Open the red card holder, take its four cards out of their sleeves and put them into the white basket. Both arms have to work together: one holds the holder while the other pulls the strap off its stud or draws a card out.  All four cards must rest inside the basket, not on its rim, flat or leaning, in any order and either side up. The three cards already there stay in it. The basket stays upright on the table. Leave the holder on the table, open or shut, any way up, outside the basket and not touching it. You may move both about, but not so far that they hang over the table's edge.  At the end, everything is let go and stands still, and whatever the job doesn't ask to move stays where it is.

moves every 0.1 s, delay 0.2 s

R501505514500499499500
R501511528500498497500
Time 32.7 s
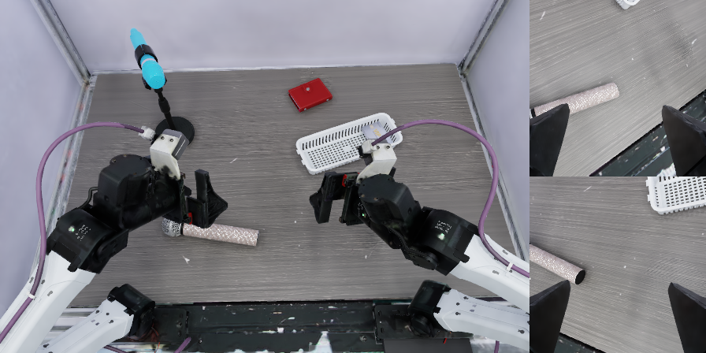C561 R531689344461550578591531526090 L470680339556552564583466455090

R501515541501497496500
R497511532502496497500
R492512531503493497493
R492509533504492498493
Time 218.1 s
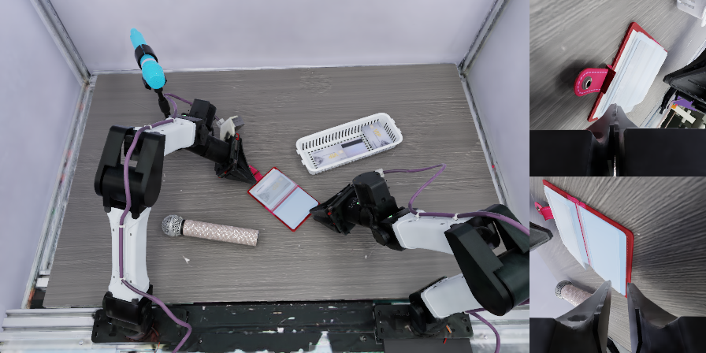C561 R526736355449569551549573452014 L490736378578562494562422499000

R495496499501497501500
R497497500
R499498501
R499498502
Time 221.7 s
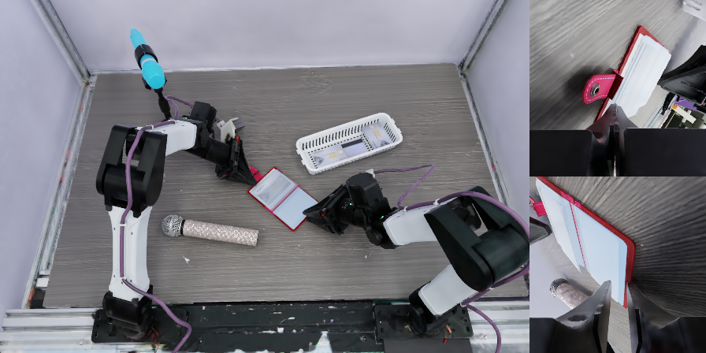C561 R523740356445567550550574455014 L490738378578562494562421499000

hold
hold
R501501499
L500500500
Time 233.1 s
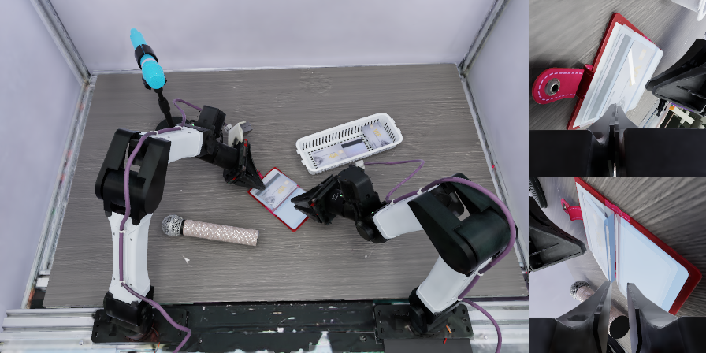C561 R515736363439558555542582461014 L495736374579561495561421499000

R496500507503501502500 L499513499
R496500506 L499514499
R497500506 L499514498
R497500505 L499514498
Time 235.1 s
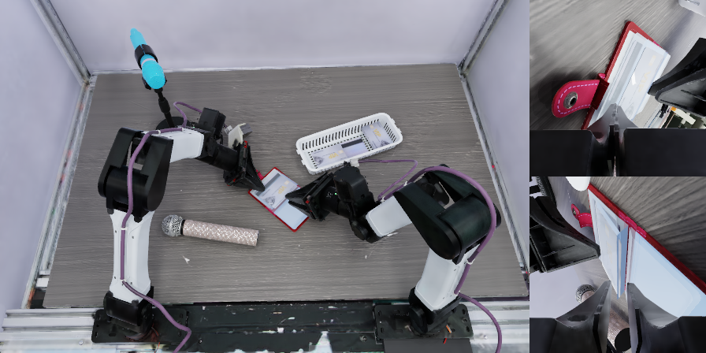C561 R512737366437553557539585464014 L495739374579561495561421499000

R499504501 L499502498
R498505502 L499502498
R496503503 L499502498
R495503504 L499502498
R494503505 L499502498
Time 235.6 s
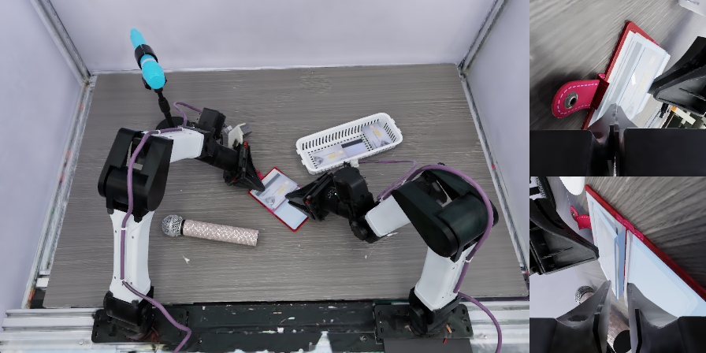C561 R511738366437553557539585464014 L495739374579561495561421499000

R494503505 L499502499
R493502504 L499502499
R495501502 L499502498
R496501501 L499502498
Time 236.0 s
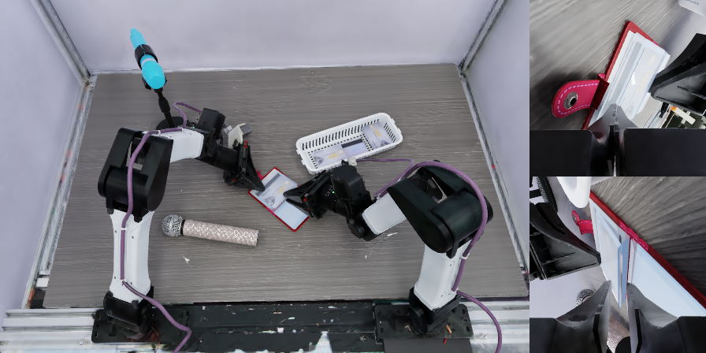C561 R510738368437553558539585464014 L495739374580560495560420498000

R498502499 L499502499
R498502499 L499502499
R498502499 L499502499
R498502499 L499502499
R499502499 L499502499
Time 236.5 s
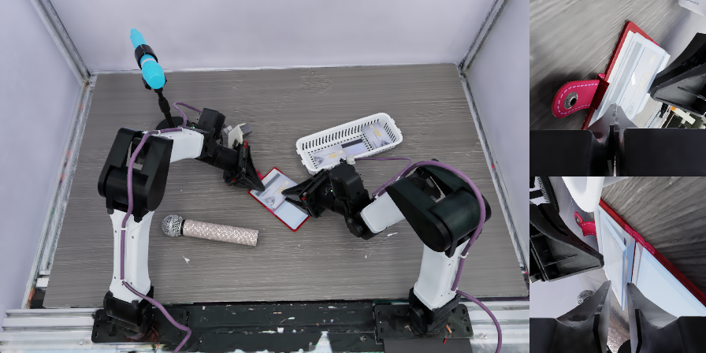C561 R509738369437552558539585465014 L495739374580560495560420498000

R499502499
hold
hold
hold
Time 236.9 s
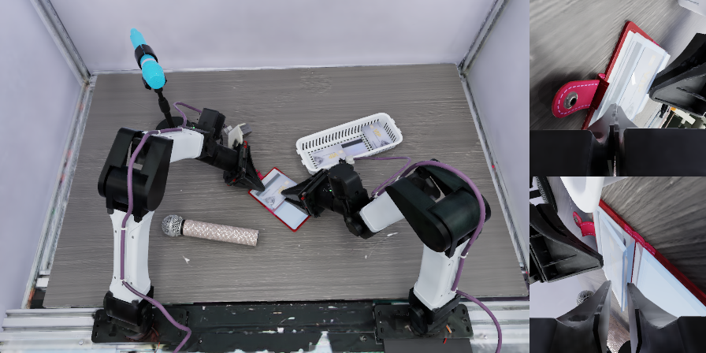C561 R509738369438553557539585464014 L495739374580560495560420498000

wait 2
R501500499
R501501499
R501502499500500500495
R502502498500500500495
R502502498500500500494
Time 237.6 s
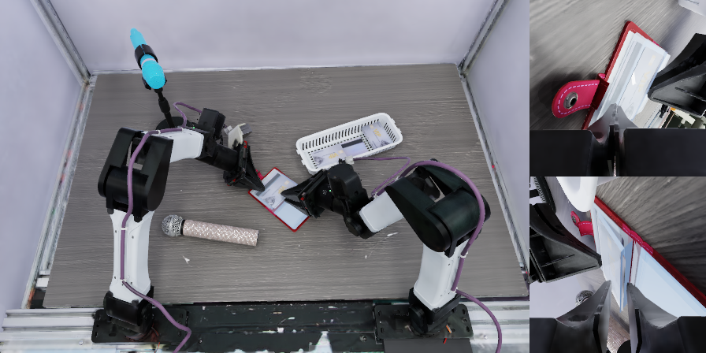C561 R509738368438554557540584464013 L495739374580560495560420498000

R502501498
R502501498500500500493
R502500499500500501495
R502501499
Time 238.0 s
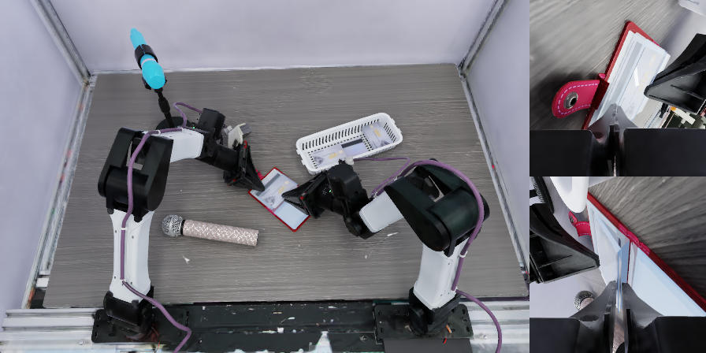C561 R509739368438554557540584463004 L495739374580560495560420499000

R502501499
R502501498
R502501498
R502501498
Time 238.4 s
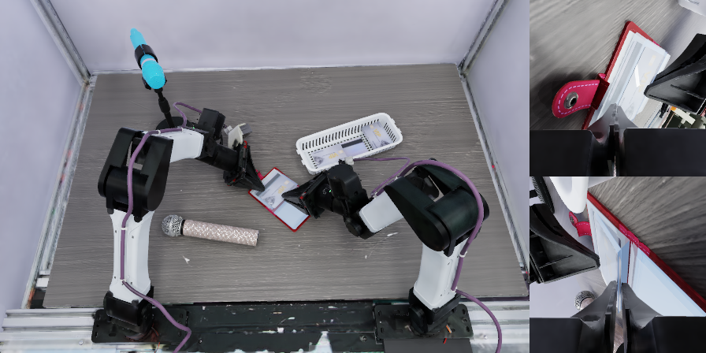C561 R509739368438554557540584463003 L495739374580560495560420499000

R502500499
R502501499
hold
hold
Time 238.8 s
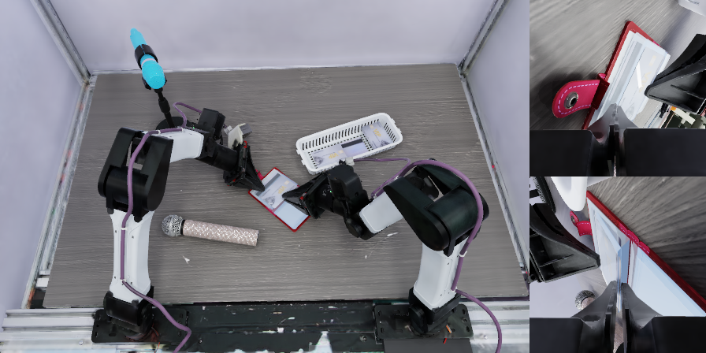C561 R509739368437553557539585464003 L495739374580560495560420499000

R500501498
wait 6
R503501497
R505501495
R508500492
R510499489
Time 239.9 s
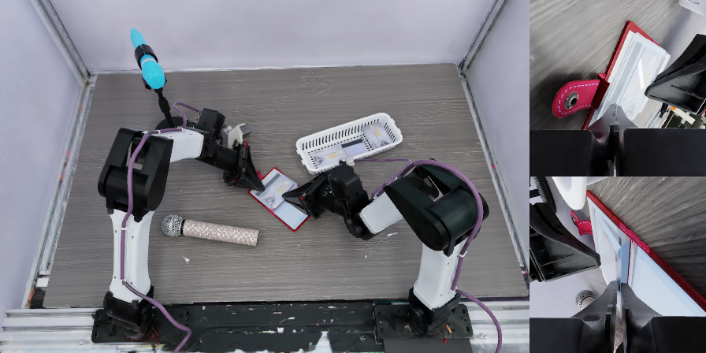C561 R509739368437553557539585464003 L495739374580560495560420499000

R513499487
R514499487
R514500487
R514500487
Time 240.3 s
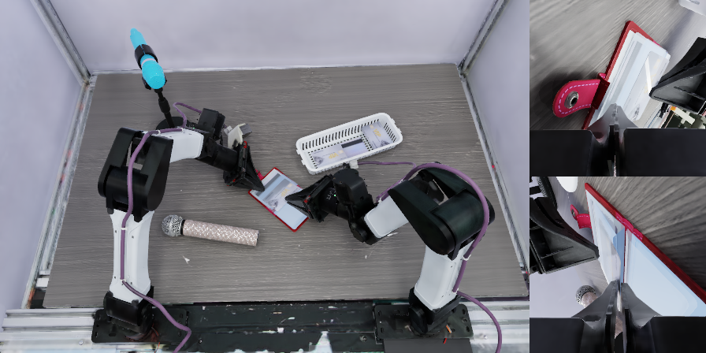C561 R511738365437552557538585464002 L495739374580560495560420499000

R514501487
R514502487
R513502487
R514502487499499497498
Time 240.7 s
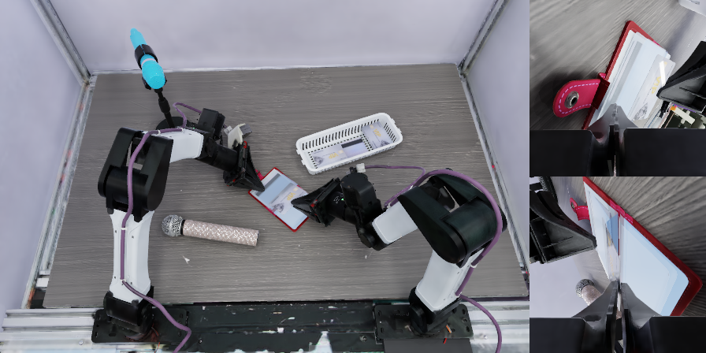C561 R515737362436552558537586464002 L495739374580560495560420499000

R513496488497499495498
R512490489494499492498
R507479494495499492498
R505475497494499492498
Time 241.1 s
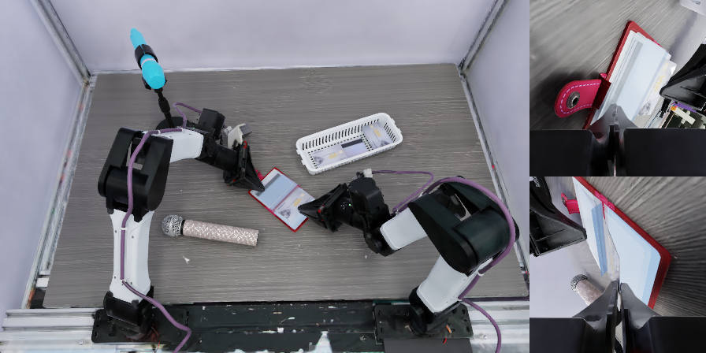C561 R519737358438555556539584462002 L495739374580560495560420499000

R502482502496500494498
R501491502497500495498
R502499501498500496498
R500498503
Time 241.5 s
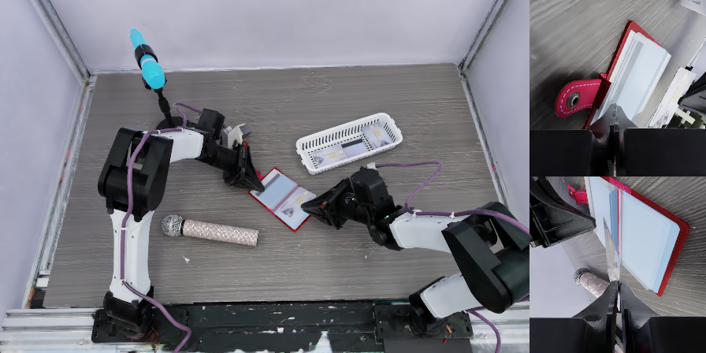C561 R520730356440560553543580459002 L495739374580560495560420499000

R499493507
R497491509504500500498
R497490510504500500498
R498491509504501500498
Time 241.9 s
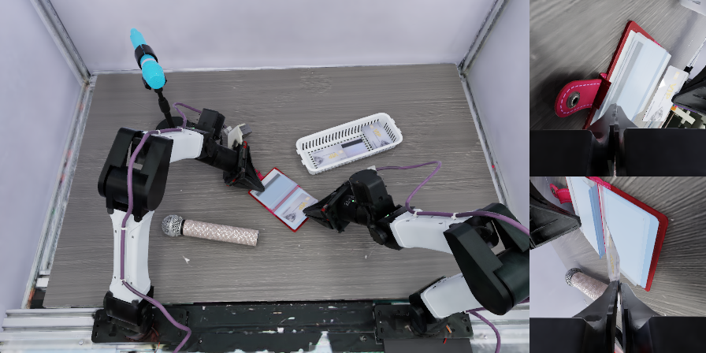C561 R521732355442564550546577455002 L495739374580560495560420499000

R499494506
R500498502
hold
hold
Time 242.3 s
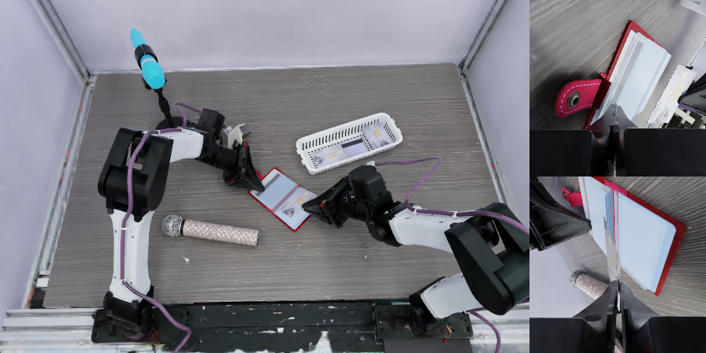C561 R521730357442563552546578457002 L495739374580560495560420499000

hold
hold
hold
hold
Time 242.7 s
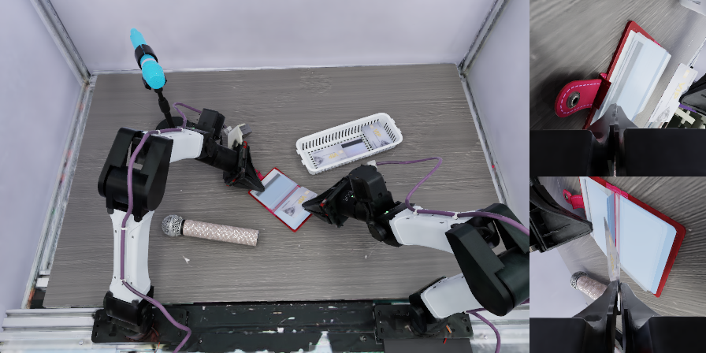C561 R521730357442562553546578458002 L495739374580560495560420499000

hold
R506489508498503499499 L500496500
R511478516496507498499 L500492500
R515468523494510497499 L500489499
R521471530493512496499 L500487499
R526485530489513494499 L500484500
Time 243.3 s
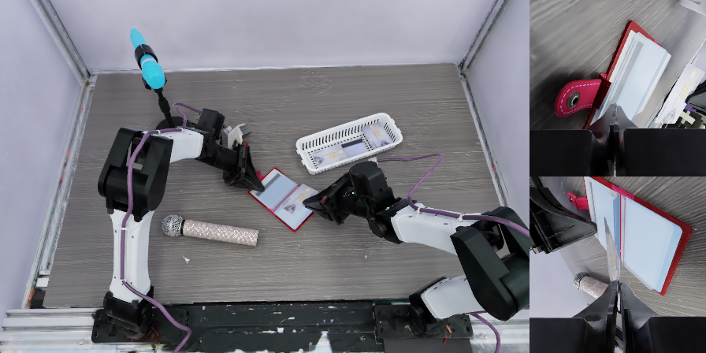C561 R521726360444563554545578456002 L495739374580560495560420499000

R530498529486513493499 L500482500
R523508517487510494499 L500482501
R522511518487509494499 L501482503
R523511520487509495499 L502481504
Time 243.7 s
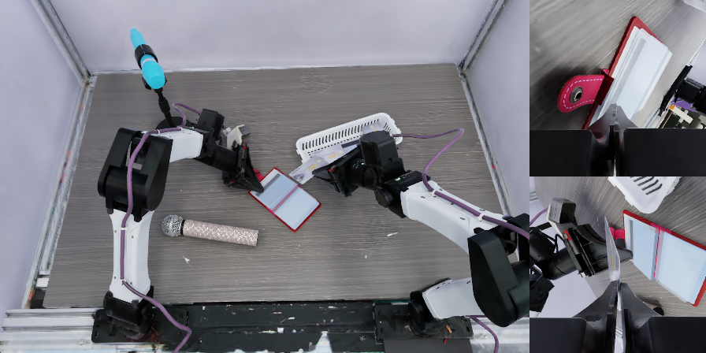C561 R528714372452565559541576450002 L494739374579561494561421501000

R526507531487511495499 L503481504503500499500
R521506525490509496499 L503481505503500499500
R522509524490509496499 L503481505504500498500
R522512523489509495499 L504482506504501498500
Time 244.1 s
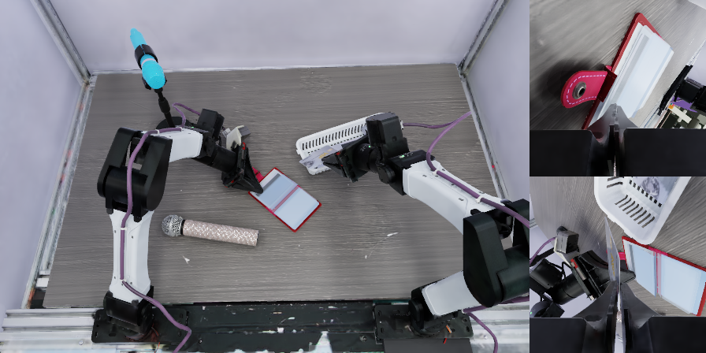C561 R534714381461571558539570440002 L494739373578562493562422502000

R524512528489510495499 L505482508505501497500
R522511525490510496499 L506482509506501496500
R520515518491509496499 L507483509506501495500
R516519513491508497499 L507484508506501495500
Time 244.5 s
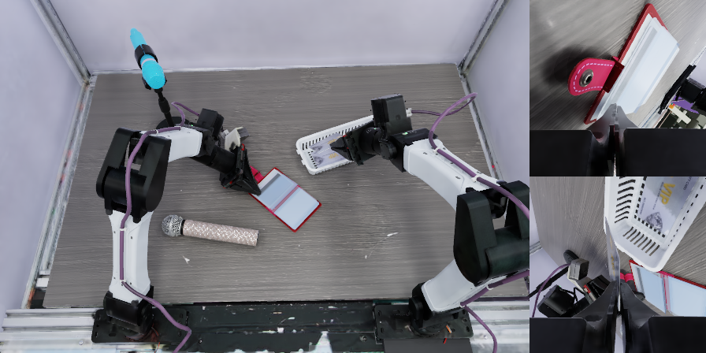C561 R539713390468575557536566434002 L493739372576565492565424504000

R514521512491507497499 L507489507504501495500
R513520512492507498499 L506494504502501496500
R512517510493506498499 L504498501500501496500
R510514509494506498499 L503500498
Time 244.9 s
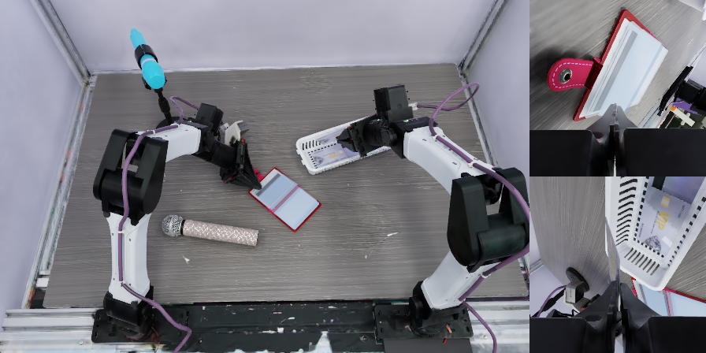C561 R543715395474579555534561429002 L493735374577564495564423500000

R509513508494505499499 L502501498
R509514507494505499499 L501503498
R509515507494505499499 L500504498
R509515506494505499499 L499504498
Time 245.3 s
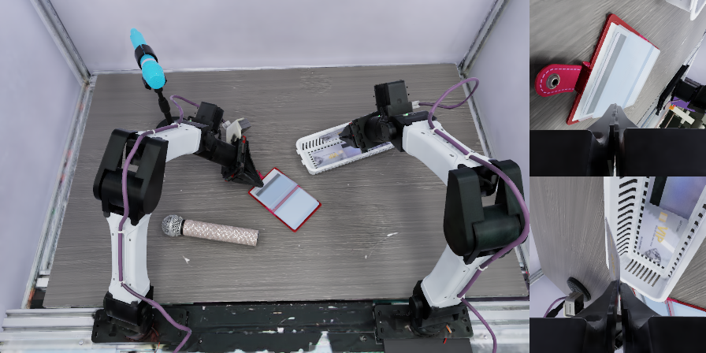C561 R545717398477580555532559426002 L494734375579561495561421499000

R507513504495504499499 L499505498
R505511502496503499499 L499505498
R504511500496503499499 L499505498
R504510500496502500499 L499505498
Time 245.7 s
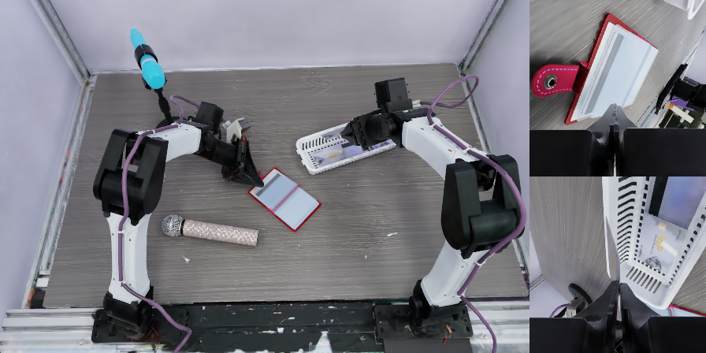C561 R546718400478581554531558425002 L495734375579561495561421498000

R503510500496502500499 L499504498
R503510499496502500499 L499504498
R503509499496502500499 L499504498
R502507499497502500499 L499504498
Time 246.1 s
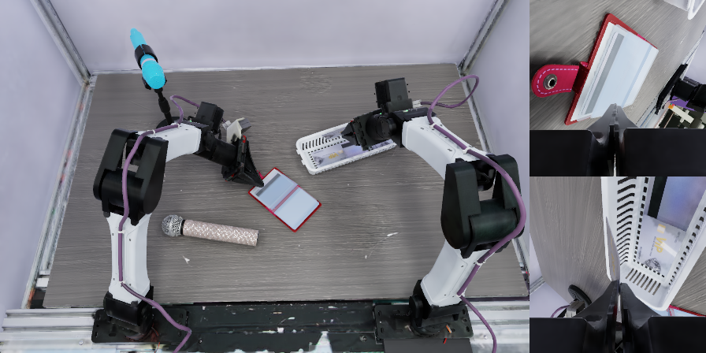C561 R547719400479582553531557424002 L495734375579561495561421499000

R502503500 L499503498
L499502499
hold
hold
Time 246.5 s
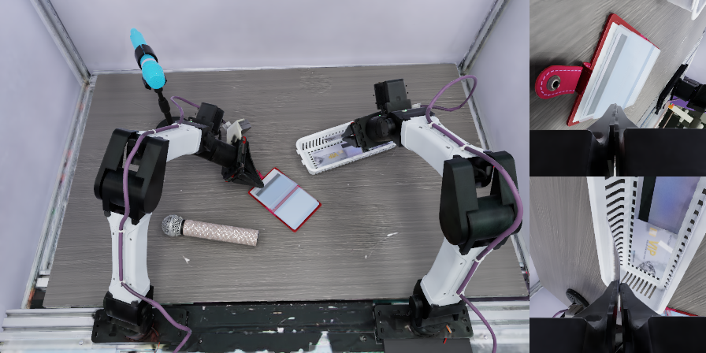C561 R547721400480584551529555422002 L495735375579561494561421499000

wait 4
R500514498
R501529496
R501530496
R501531495
R500522498
R500516501
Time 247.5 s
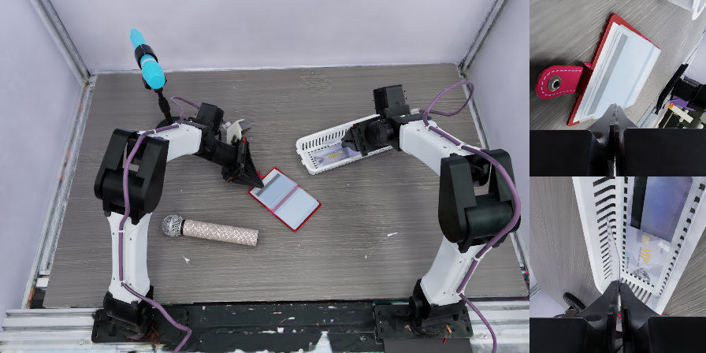C561 R548726399480584550529554421001 L494735375579561494561421499000

R500517499
R500517497501499500517
R500514496500499500517
R500509496500499500515
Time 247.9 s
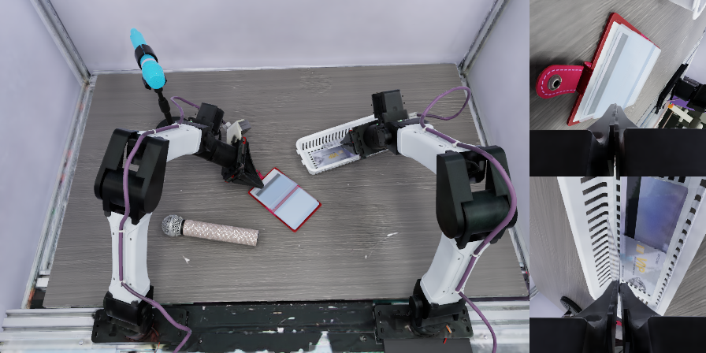C561 R548729400480583551529555422002 L494735374579561494561421499000

R500507496
R500508496
R500508496
R500507496
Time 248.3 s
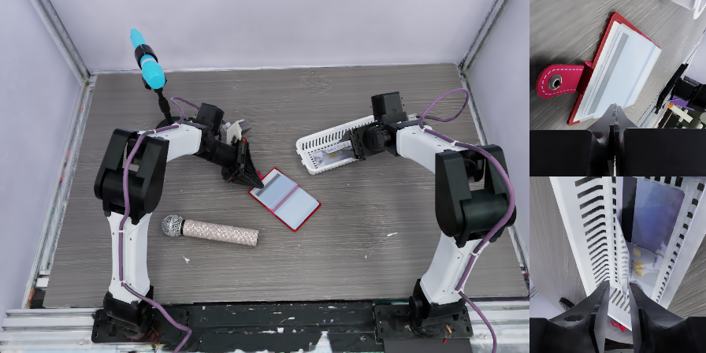C561 R548730400480583552529555422017 L494735374579561494561421500000

R501498492
R503489489
R504473486
R505457483
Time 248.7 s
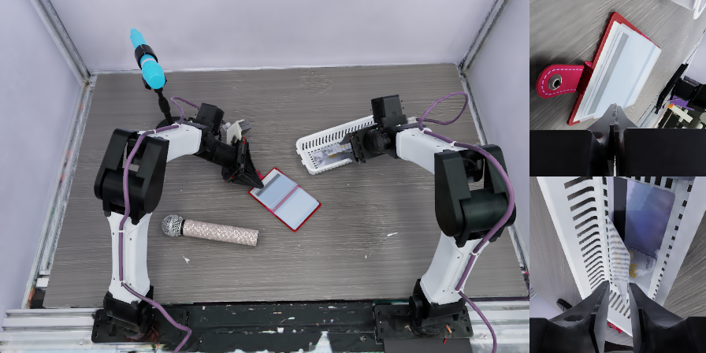C561 R548732399480584551529554421017 L494735374579561494561421500000

R505449482
R494457473504495502500
R484471465504491503500
R477484461503488503500
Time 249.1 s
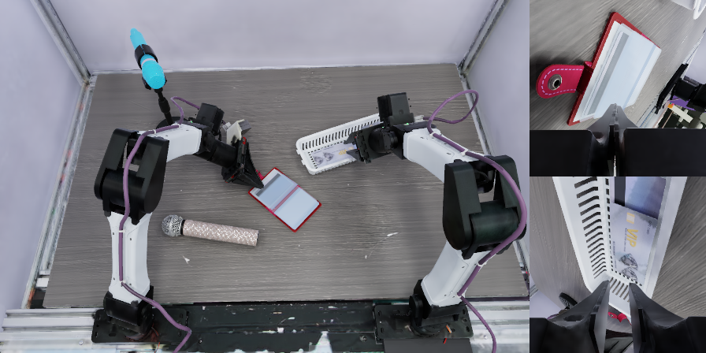C561 R550724395481583552529555422017 L494735374579561494561421500000

R472494457503486504500 L497500502
R466496459506484505500 L495499504
R466496461507484505500 L493499505
R466495463509484506495 L493498507501500500500
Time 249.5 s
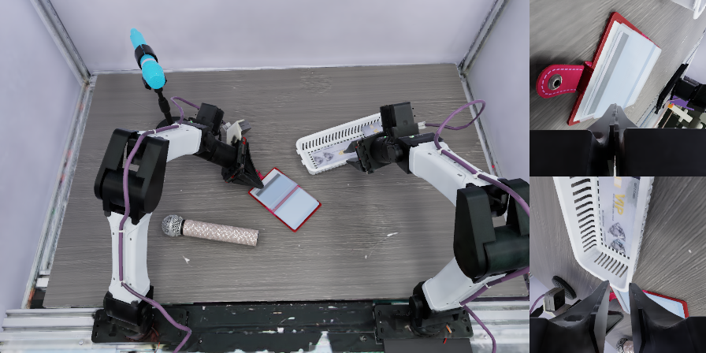C561 R547722384477582552533557425017 L494735374579561494561421500000

R466494467511484507495 L492497510
R467496468511484507500 L492495513504500499500
R467499467510484507500 L492495514505500499500
R467499470511484507500 L494495515505501499500
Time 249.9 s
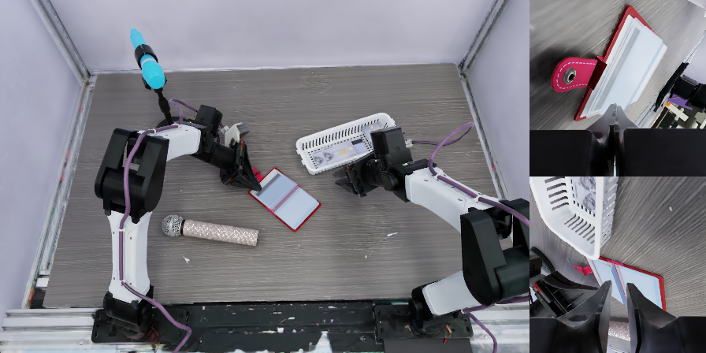C561 R540726371467580551541560431013 L493736373578562492562422504000

R469499472510485507500 L494496515505501499500
R475495481509488506500 L496496514505501499500
R478496488509490506500 L497495511505501499500
R481497492509491506500 L498494510506502498500
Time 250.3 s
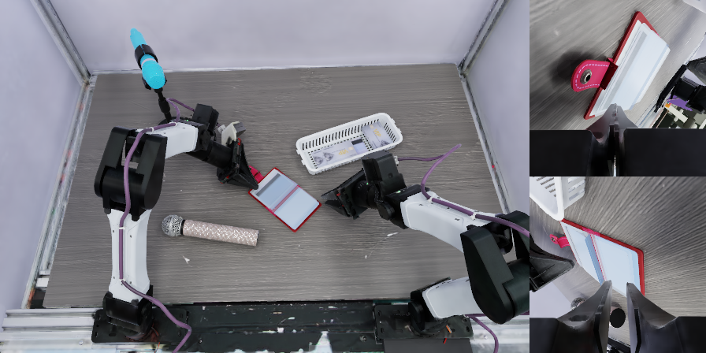C561 R533731361458576549547564440013 L491737375578562493562422504000

R483500490508491505500 L499493510506502498500
R484501490506491505500 L499493510506501498500
R485500493506492504500 L500493510505501498500
R486500494505492504500 L500493509505501499500
